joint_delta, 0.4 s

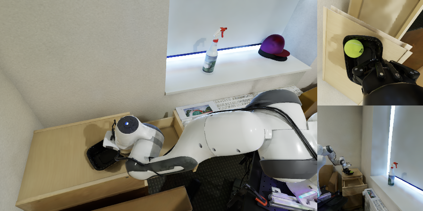R joints 43 65 -29 -75 25 144 -58, 737 264 31, 24 -10 -97, -90 34 -26, 10. Camera 387 560 822, 35 -61 -71, -86 -51 1

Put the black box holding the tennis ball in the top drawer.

R515454485471500478493490
